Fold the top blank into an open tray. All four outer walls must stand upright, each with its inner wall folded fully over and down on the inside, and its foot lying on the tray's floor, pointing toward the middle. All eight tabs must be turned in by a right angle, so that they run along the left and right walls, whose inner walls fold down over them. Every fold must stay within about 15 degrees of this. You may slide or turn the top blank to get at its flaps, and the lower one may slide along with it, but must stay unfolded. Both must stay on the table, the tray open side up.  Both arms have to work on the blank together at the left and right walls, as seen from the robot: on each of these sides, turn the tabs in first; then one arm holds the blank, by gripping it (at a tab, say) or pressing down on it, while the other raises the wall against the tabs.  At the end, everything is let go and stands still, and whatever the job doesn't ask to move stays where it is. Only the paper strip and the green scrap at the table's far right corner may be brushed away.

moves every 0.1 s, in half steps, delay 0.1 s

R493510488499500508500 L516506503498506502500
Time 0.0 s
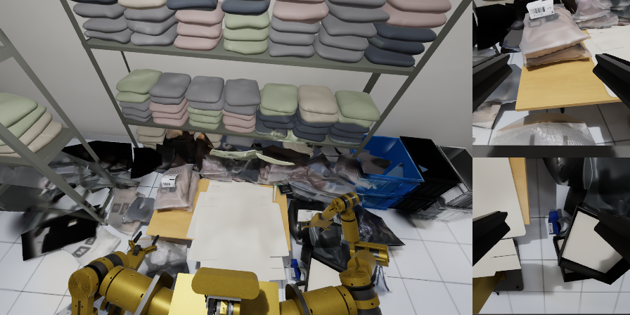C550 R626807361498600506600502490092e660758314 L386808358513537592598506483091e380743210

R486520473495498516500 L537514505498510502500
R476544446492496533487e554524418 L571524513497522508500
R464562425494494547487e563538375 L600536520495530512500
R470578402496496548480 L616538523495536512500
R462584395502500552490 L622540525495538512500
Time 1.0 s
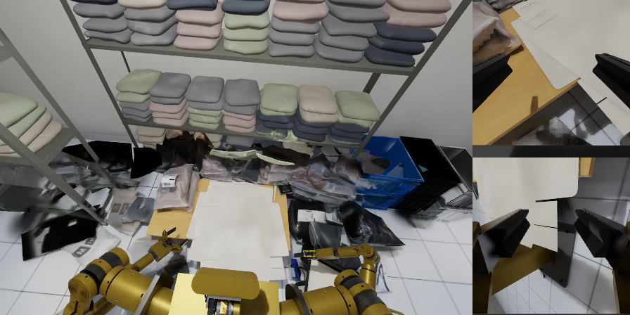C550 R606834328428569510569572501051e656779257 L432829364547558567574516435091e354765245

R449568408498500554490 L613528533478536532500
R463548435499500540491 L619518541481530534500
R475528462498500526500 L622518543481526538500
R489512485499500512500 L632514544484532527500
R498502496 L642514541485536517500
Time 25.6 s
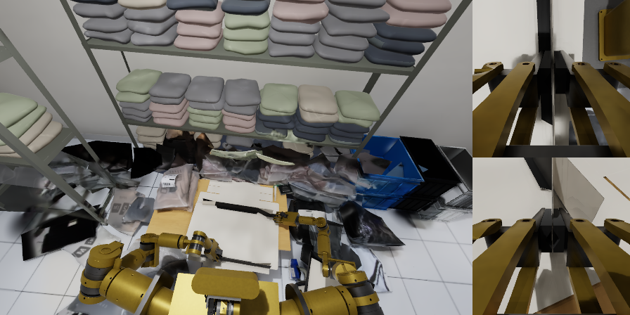C550 R572850404430562537551506586001e628780303 L490849332524597495483499401004e401770333

hold
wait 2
R500500500500500500508
R500500500500500500508
R502482502500500500512
R502466502500500500508
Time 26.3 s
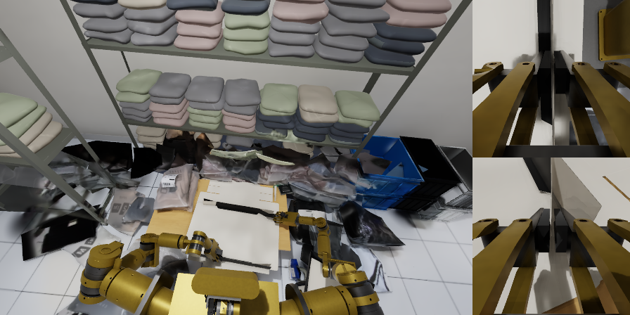C550 R572849404431561537551506586006e628780303 L490849332525597495482499402004e401770333

R506434504500498500505
R508410505
R503434544504516494496
R494468579507532489500
R484490575507528491490
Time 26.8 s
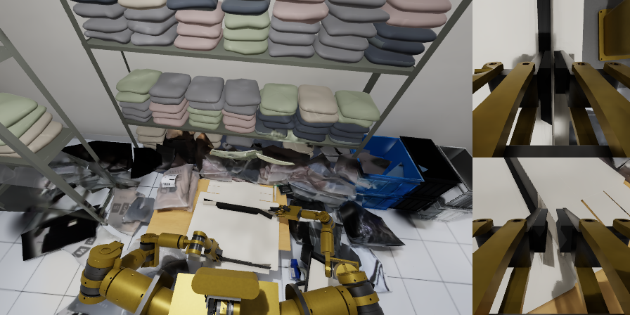C550 R574833414438563547562503578006e629779303 L490849332525597495483499401003e401770333

R481504566504522494495
R490538553502512498500
R495566540
R504552496
R505520458
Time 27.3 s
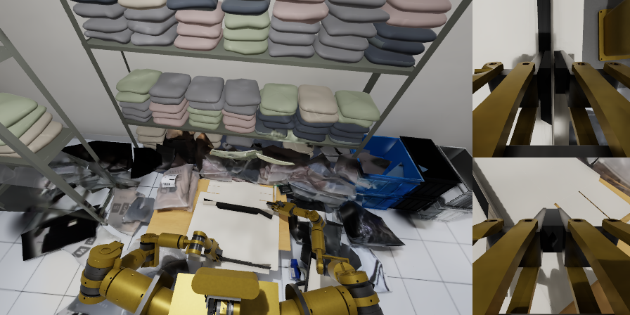C550 R573842425445564554570499572000e622780302 L490849332525597495483499401003e401770333

R512516421
R516518400
R488516401
R459512407
R437512433
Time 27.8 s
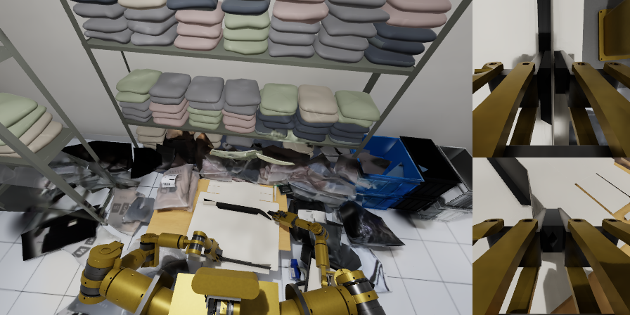C550 R572844406445564554570499572000e624786288 L490849332524597495483499401003e401770333

R428520451
R436514471
R446510482
R473502484
R493494483
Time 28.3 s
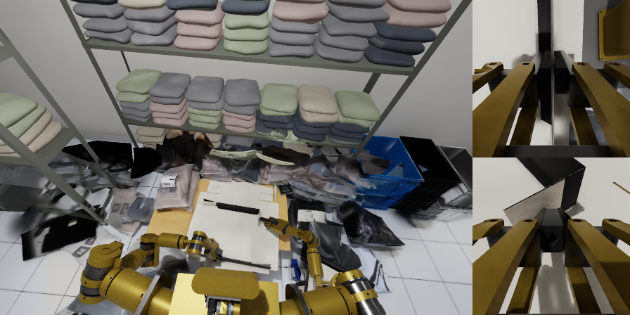C550 R557847396445564554569499572000e618788276 L490849332524597495483499401003e401770333

R518478450
R534460419
R533470381485494509500
R521478358469488520500
R523482354464486523500e567490463
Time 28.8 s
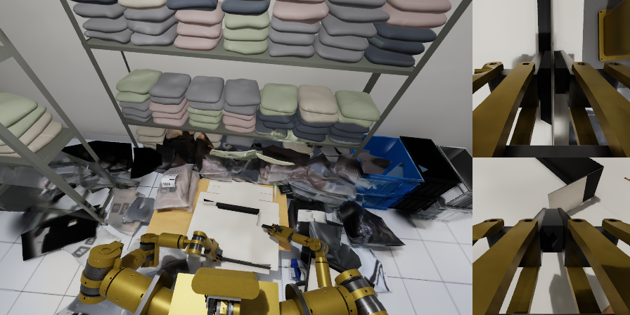C550 R561838373436563544566515574000e627788264 L490849332524597495483499401003e401770333

R521484354464484525500e558488465
R517484356464486527500
R517484356462486527500
R513488357466486523500
R509492361469488520500
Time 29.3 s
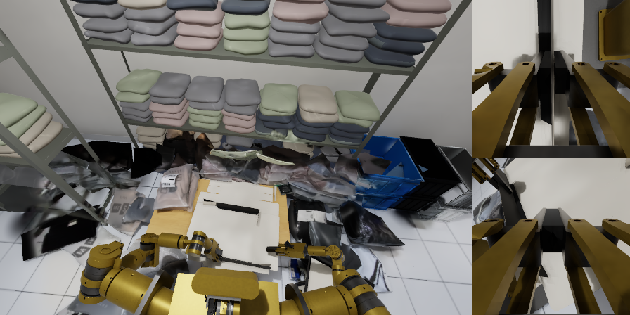C550 R563832335417554514547553571000e639785253 L490849332524597495483499401003e401770333

R496502376483494511500
R488512391
R478542425
R477574462
R486558505
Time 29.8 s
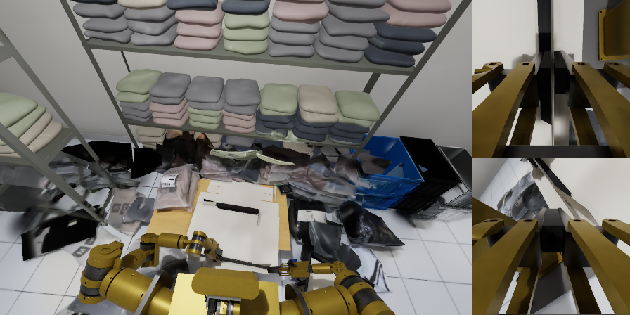C550 R561841312415552508542560568000e640782242 L490849332524597495483499401003e401770333

R497530534
R498514572
R493508593
R477502596
R461502589
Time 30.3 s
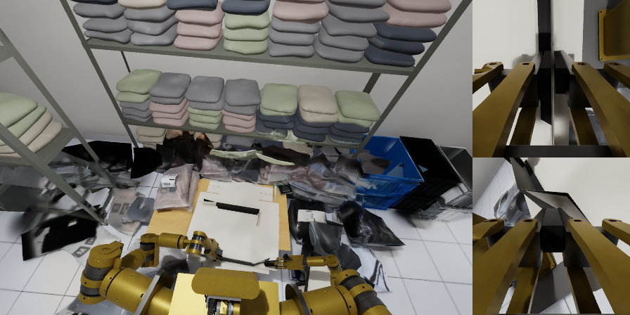C550 R559846327414551508542561567000e636785253 L490849332524597495483499401003e401770333

R449508568
R442514553
R454512534
R470504522
R487502509
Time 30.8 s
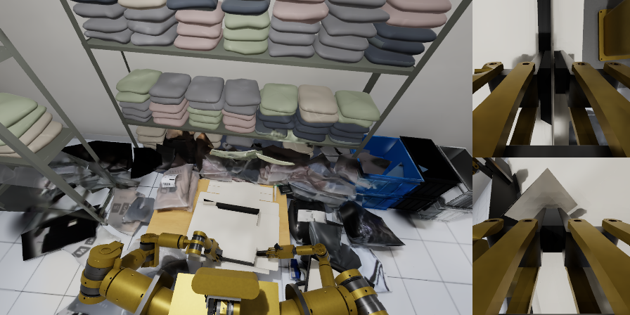C550 R548849341415551508542560567000e629788267 L490849332524597495483499401003e401770333

R494498502
hold
hold
R517496493492502499506
R533492485486504497500
R559490479471508494514
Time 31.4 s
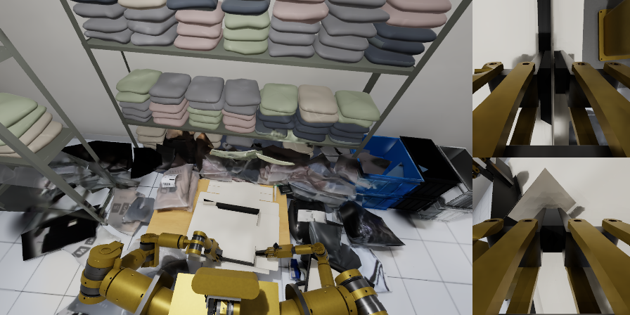C550 R549848340415552506543563564000e630788268 L490849332524597495483499401003e401770333

R578490476455510493509
R587492481449512492515
R587492489447514490508
R585492489445514490516
R585490489445514490512
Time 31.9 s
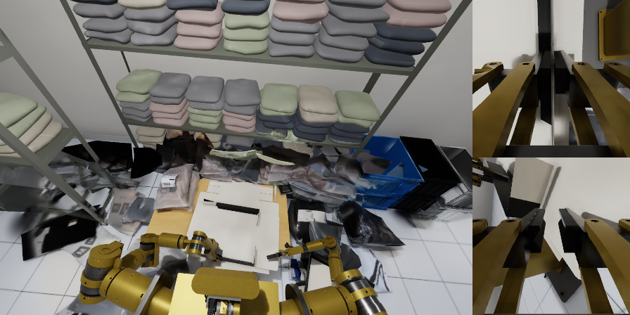C550 R568846333418556491552581525018e640785275 L490849332524597495483499401003e401770333

R578492492451512492516
R570496493455510493510
R542530493476506496506
R518562495
R491552491
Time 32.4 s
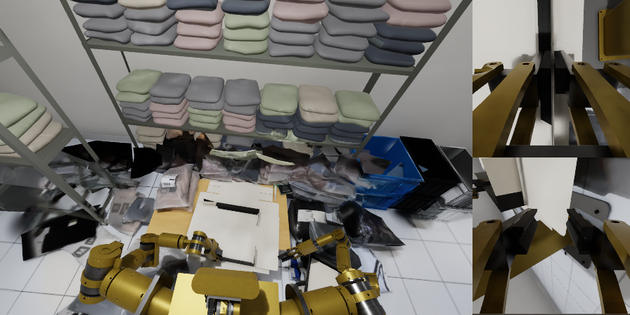C550 R584849330420555478558581492035e647780288 L490849332524597495483499401003e401770333

R472528498
R458506503
R448492506
R458474507502500500495
R472462504502500500495
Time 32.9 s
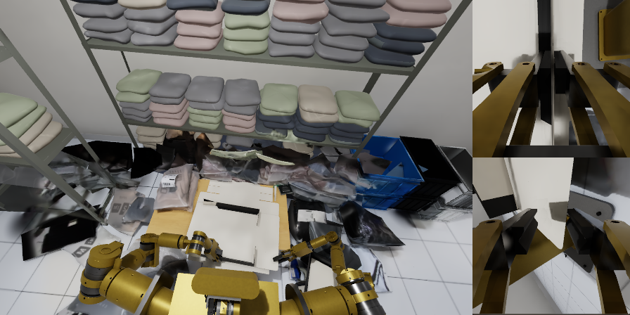C550 R575852331420556478558581491035e642782287 L490849332524597495483499401003e401770333

R482468497502498500492
R485478493500498500492
R490488497500500500492
R492492497500500502492
R496496498500500502492
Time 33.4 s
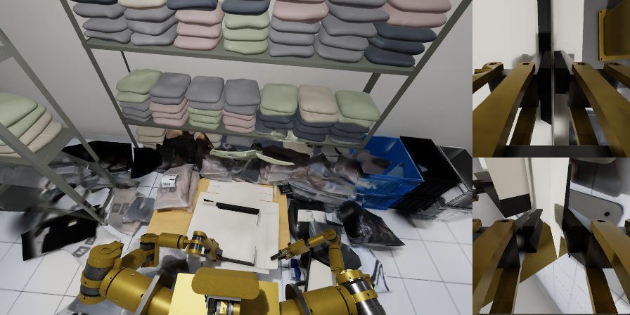C550 R572847330420556478558581491021e641783286 L490849332524597495483499401003e401770333

R498498500500500500492
R500500500500500500493
R500500500500500500494
R500500500500500500495
R500500500500500500495
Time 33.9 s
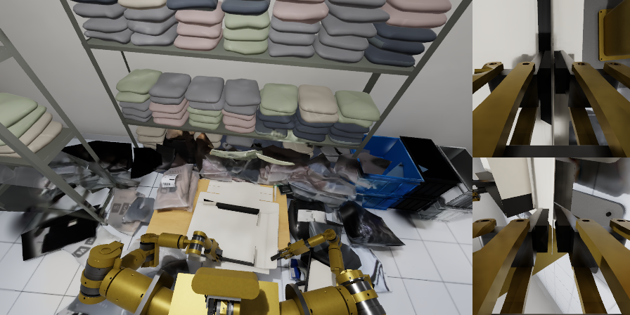C550 R571847330420555478558581491005e641783285 L490849332524597495483499401003e401770333

hold
hold
hold
R496492500499500492500
R494482500499500482500
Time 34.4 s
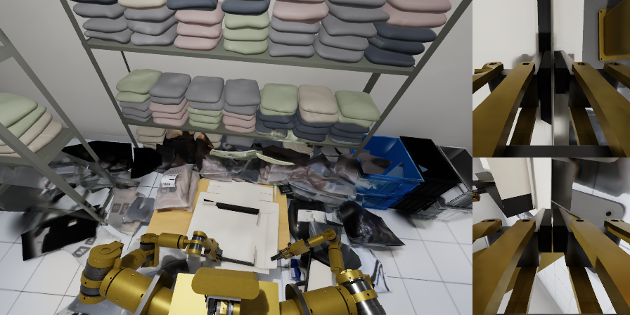C550 R571847330420556478559580490001e641783286 L490850332524597495483499401003e401770333

R482464501495498464500
R474450504494498450500
R461444513496498446500
R451444516496496444500
R439444521498496444500
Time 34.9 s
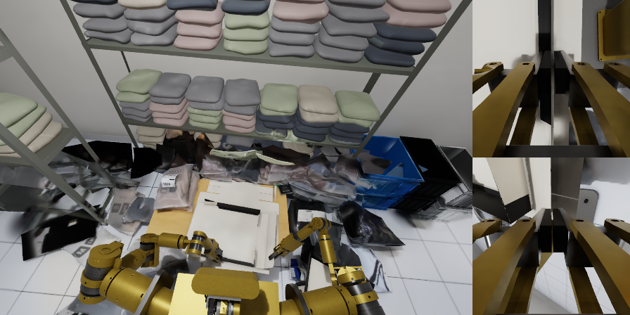C550 R565836330453584472588544483001e629779298 L490849331525597495482499402003e401770333

R432446523498496444500
R423452522496496446500
R417458520494494446500
R421468516494494450500e343394574
R425476512494496454500e350380554
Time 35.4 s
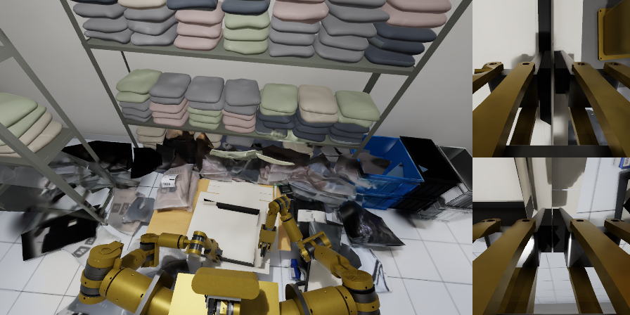C550 R550828333502594465598492483001e596764321 L490850331524597495483499401003e401770333

R451484510496496468500
R468486504499496484500
R486492501500498494509
R494494500500500500509
R480498506506500504521
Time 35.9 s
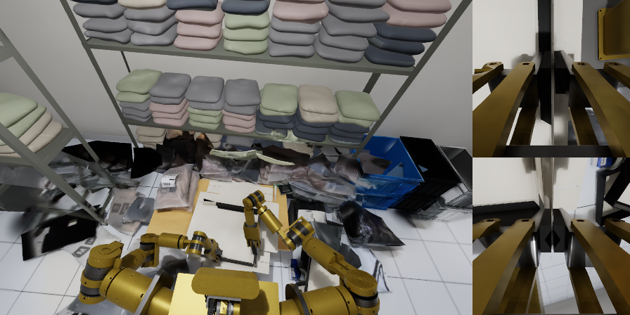C550 R543826334517591463596476485004e578749327 L490850331524597495483499401003e401770333

R467502511510500505516
R455504510515498507526
R447506510519498509518
R446518506525496514522e513530481
R450528504529496516513e528546476
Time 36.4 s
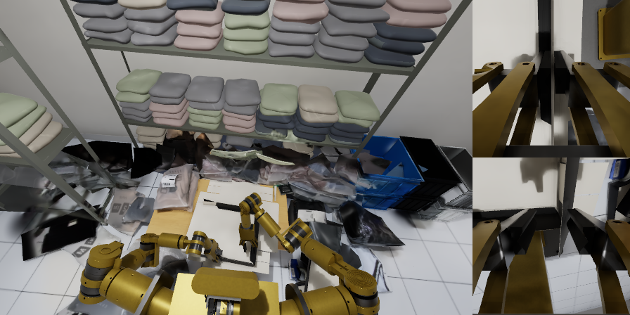C550 R532827337510596476598485484039e576751324 L490850331524597495483499402003e401770333

R466542505525496512512
R470548500519496511506
R482544497510498505506
R492536497
R498516502
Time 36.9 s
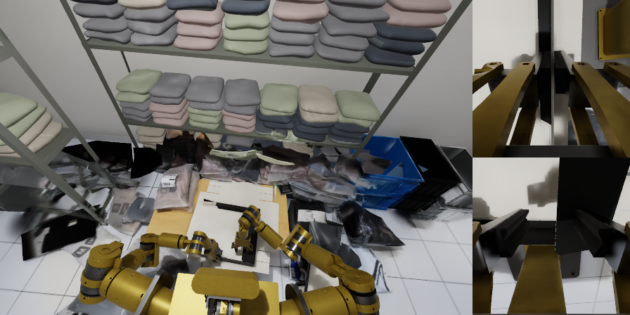C550 R523836338501600494599498485054e581760318 L490850331524597495483499402003e401770333

R502502504502502500500
R510482521510502503500
R517466537516500505500e536500519
R547480565520500500500e554502528
R575494591524500496500
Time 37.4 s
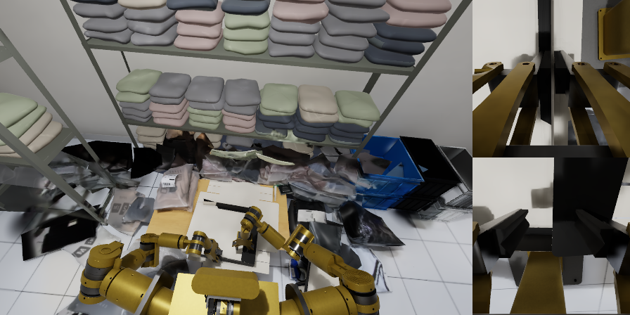C550 R525834343499600501599501485055e585761319 L490850331524597495483499401003e401770333

R585502594524502496500
R583502590524502496500
R563502565518502497500
R543502541510500497500
R521500518
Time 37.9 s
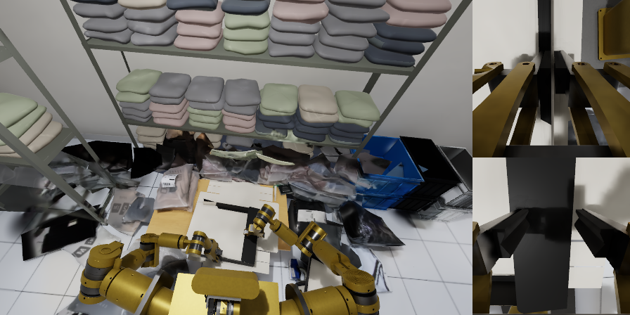C550 R543833364502598520599501485055e600762324 L490850331524597495483499401003e401770333

R509500507
hold
hold
R506508498
R512514497
R512534499
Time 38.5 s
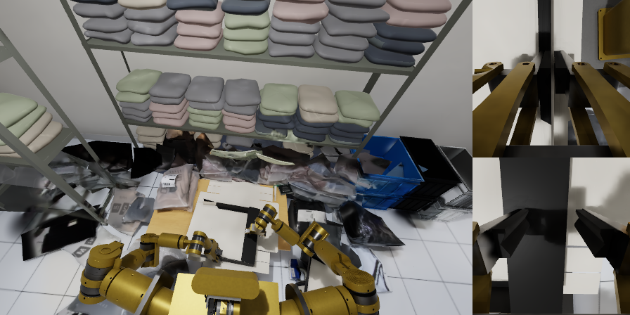C550 R545834365502598521599501485055e602763324 L490850331524597495483499401003e401770333

R508552499
R504556496
R502554496
R500540496500502498494
R500526494500502496494
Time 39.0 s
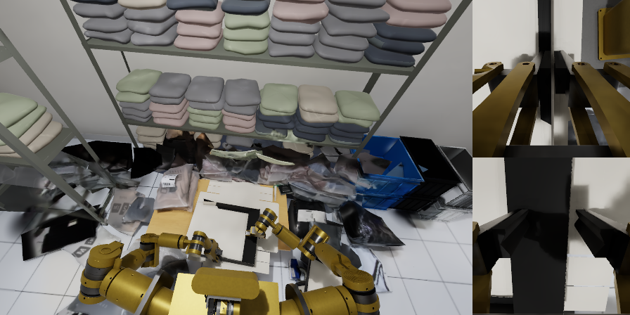C550 R546845366502598521599501485055e604766320 L490850331524597495483499401003e401770333

R500512494500500496489
R500504496498500496489
R502502498498500494489
R504502500499500492489
R504500500499500492489
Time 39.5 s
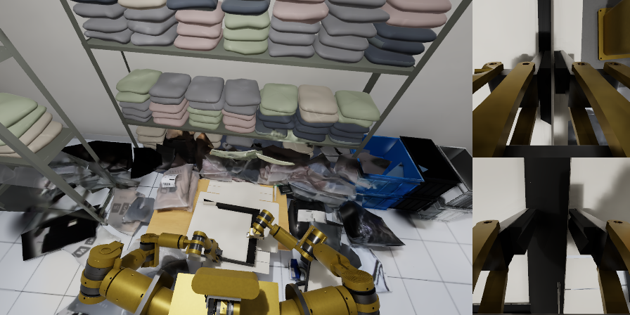C550 R547849365508598520599495484034e600766320 L490850331524597495483499401003e401770333

R504500498499500492489
R500500500499500490489
R496500500499500490489
R494500500497500492489
R494500500498500494491
